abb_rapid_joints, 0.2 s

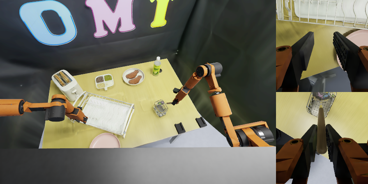R joints 134 -78 -108 -74 28 107 -34, 486 -250 242, 9 11 -99, 77 -63 0, 13. L joints -147 -54 10 106 133 74 -69, 378 340 197, 10 7 -99, -19 -98 -9, 31. Torso joints 176. Base. Camera 58 2 983, 57 -2 -82, -1 -100 1
T_ROB_R: MoveAbsJ [134.4,-78.3,-108.2,-74.2,27.8,107.1,-33.8], vmax, fine, tool0;
T_ROB_R: g_MoveTo 13.4;
T_ROB_L: MoveAbsJ [-146.7,-54.2,9.5,105.6,132.5,74.2,-68.9], vmax, fine, tool0;
T_ROB_L: g_MoveTo 31.2;
Set_torso [176.3];
Set_base [0.0,0.0,0.0];

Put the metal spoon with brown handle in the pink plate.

T_ROB_R: g_MoveTo 0.0;
T_ROB_L: MoveAbsJ [-147.0,-53.5,9.4,105.5,132.0,73.5,-67.5], vmax, fine, tool0;
T_ROB_L: g_MoveTo 32.2;
